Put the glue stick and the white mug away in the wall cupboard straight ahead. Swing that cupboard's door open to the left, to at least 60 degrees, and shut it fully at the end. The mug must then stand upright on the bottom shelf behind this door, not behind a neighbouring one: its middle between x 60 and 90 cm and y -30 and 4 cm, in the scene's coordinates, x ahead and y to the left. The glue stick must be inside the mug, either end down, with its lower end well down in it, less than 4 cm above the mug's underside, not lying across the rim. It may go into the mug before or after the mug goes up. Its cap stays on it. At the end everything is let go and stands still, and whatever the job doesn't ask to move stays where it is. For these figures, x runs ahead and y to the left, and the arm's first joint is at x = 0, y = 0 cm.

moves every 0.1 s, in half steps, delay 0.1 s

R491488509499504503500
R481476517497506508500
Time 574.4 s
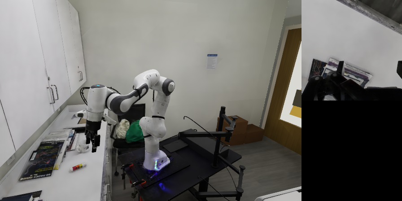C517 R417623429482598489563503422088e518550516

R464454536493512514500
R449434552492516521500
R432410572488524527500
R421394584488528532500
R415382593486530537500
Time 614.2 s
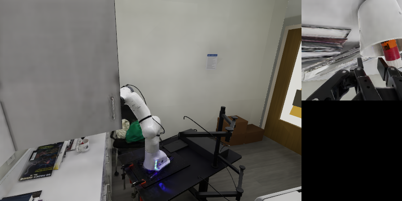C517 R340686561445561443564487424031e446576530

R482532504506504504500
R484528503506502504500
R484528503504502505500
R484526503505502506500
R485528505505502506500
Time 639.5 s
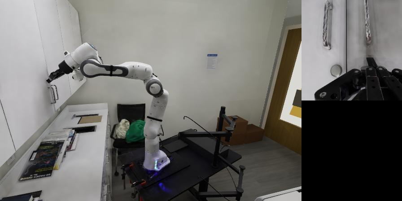C517 R343539482419558492507497400000e503548503

R482492495504502505500
R484492494504502505500
R484492494502502505500
R484494494
R484494494
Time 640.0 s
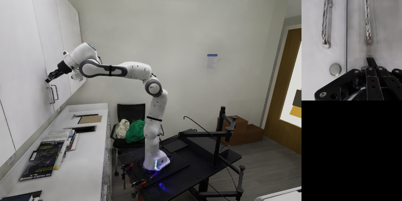C517 R342539482419558493508498400000e502548503

R484494494
R484494494
R484494494
R484494494
R484494494
R484494494
R484494494
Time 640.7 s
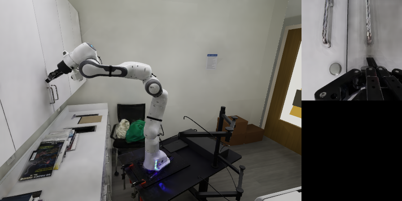C517 R342539482419558494508500400000e502548503

R484494494
R484494494
R484494494
R484494494
R498500496498502505514
R511508500498502505512
R534520502498500505530
R556536503497500503521
R586552512497500503540
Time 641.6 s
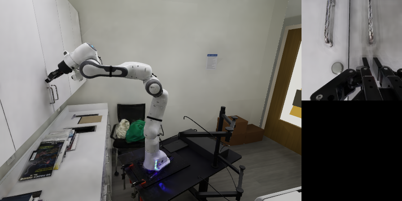C517 R342539483418556494507500400023e506549503

R611562522498500501538
R621562529500500500540
R621558531500500500538
R604552528501500502538
R587546522499500503529
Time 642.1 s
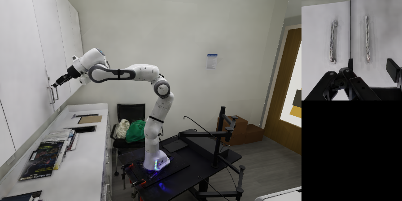C517 R355546485418557494507500400064e517550503

R563536518499500503520
R543528513498500501511
R529522511
R521516508
R519514507
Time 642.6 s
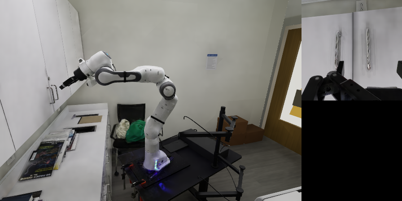C517 R362550486418556494506500400088e526552503

R519512507
R518510505
R515506504
R512504501
R504502500
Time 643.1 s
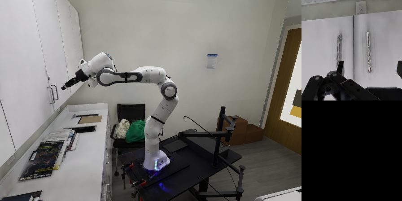C517 R364551487417556494507499400088e528552503

hold
R496500500
R495498498
R495498498
R495498498
R495498498
R495498498
R495498498
R496498500
R496496500
R497496499
R497496499
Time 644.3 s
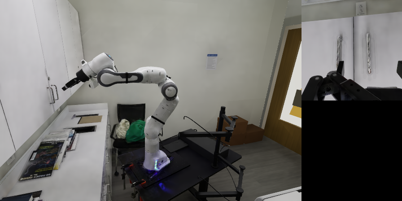C517 R364552487417556494507499400088e529553503

hold
hold
hold
hold
hold
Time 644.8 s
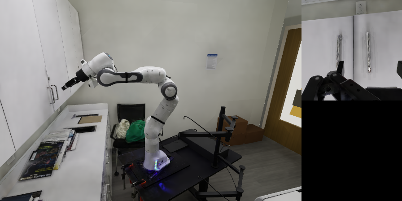C517 R364551487417556493507499400088e528552503

hold
hold
hold
hold
hold
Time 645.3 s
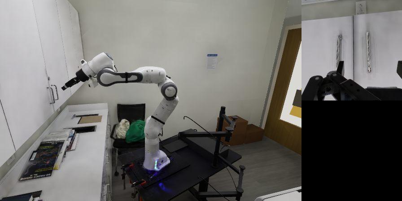C517 R364551487417556493507499400088e528552503

hold
hold
hold
hold
hold
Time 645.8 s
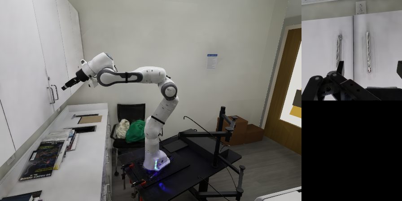C517 R364551487417556493507499400088e528552503

done
